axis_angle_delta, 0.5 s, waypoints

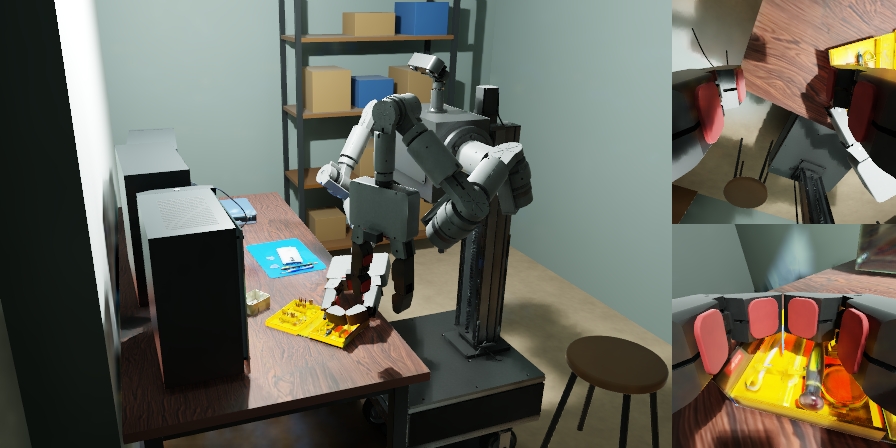R 425 336 46, 51 83 -22, 82 -54 -18, 1. L 379 458 174, -1 -1 -100, 39 -92 1, 106. Camera 935 1680 852, -32 -88 -34, -94 34 0

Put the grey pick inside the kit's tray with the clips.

right position: -0.3 0.1 0.5; rotation: 0.35 -0.50 0.79 0.6; gripper: 3.0
left position: 0.0 0.0 0.0; rotation: 0.01 0.06 1.00 1.0; gripper: 10.6
